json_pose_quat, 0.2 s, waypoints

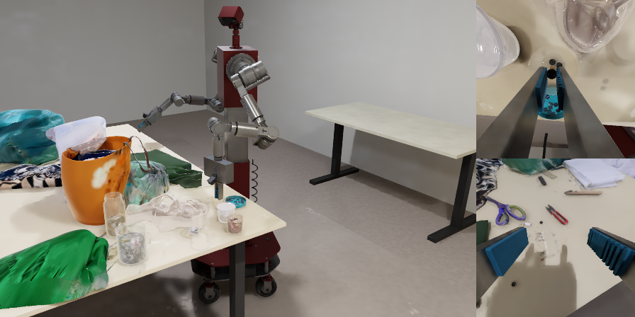R 525 -376 108, 76 0 -65, 0 -100 0, 74. L 163 616 67, 0 1 -100, 53 -85 -1, 12. Base. Head 51 47. Camera 373 2260 843, -17 -92 -34, -98 18 0
{"right": {"position": [0.525, -0.376, 0.108], "rotation": [0.002, 0.909, -0.002, 0.416], "gripper": 0.074}, "left": {"position": [0.163, 0.616, 0.067], "rotation": [0.005, -0.961, -0.277, -0.003], "gripper": 0.012}, "base": [0.000, 0.000, 0.000], "head": [0.888, 0.819]}

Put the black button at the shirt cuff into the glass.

{"left": {"position": [0.163, 0.616, 0.057], "gripper": 0.000}}
